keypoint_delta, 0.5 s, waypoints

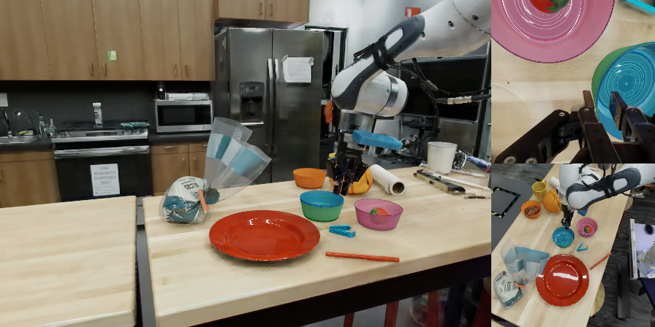R 264 306 888, -18 98 -10, -91 -21 -35, 24. Camera 373, 0 24 97, 100 1 0

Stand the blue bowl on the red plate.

R501504497501501508493499506
